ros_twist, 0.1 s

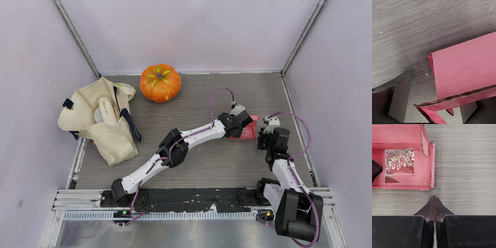R 267 -334 58, 82 2 -58, 2 -100 0, 0. L 338 -196 21, 61 -18 -77, -32 -95 -3, 65. Camera -168 12 962, 50 1 -87, -1 -100 -2

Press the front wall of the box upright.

right_twist: {linear: {x: 0.000, y: 0.000, z: 0.000}, angular: {x: 0.00, y: 0.00, z: 0.00}}
right_gripper: {position: 0.000}
left_twist: {linear: {x: 0.001, y: -0.003, z: 0.006}, angular: {x: -0.02, y: -0.05, z: -0.01}}
left_gripper: {position: 0.065}
